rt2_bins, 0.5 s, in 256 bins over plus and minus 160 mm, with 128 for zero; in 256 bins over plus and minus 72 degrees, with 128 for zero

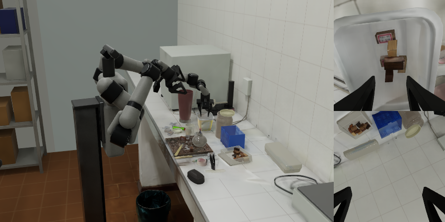R 277 -251 383, 78 4 -63, 29 86 41, 89. L 577 83 81, 0 0 -100, -90 44 0, 39. Camera -368 -1632 814, 35 87 -34, 93 -38 0

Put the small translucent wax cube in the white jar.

0 128 128 128 128 128 128 3 41 74 152 128 127 103 159
